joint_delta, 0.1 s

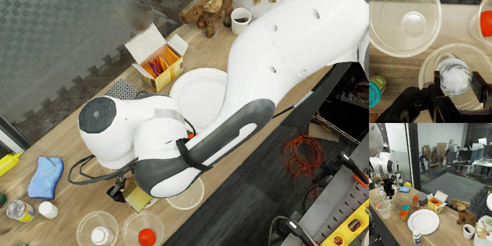R joints -11 53 47 -101 -42 125 52, 521 327 107, -16 -1 -99, -3 100 -1, 39. Camera 289 415 989, 29 -29 -91, -71 -71 0

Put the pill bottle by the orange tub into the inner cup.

R505503492497490524521461
